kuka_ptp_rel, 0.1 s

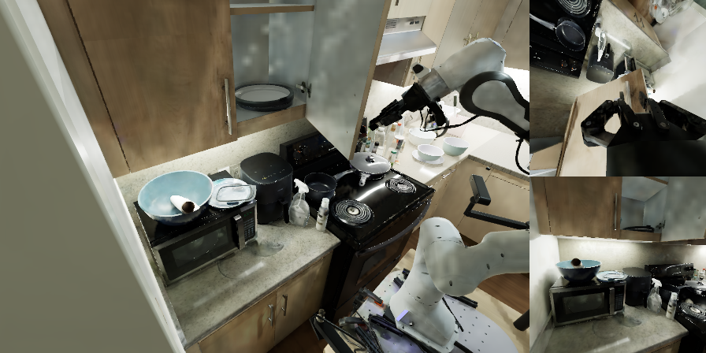R joints 31 -67 -28 -127 -14 106 -17, 349 -84 703, 61 32 -73, -44 90 2, 38. Camera 0 730 1061, 60 -55 -58, -67 -74 0

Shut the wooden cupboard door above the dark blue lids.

PTP_REL {A1 0.03, A2 0.01, A3 0.01, A4 0.04, A5 -0.04, A6 0.08, A7 -0.03}
GRIP(38.5)
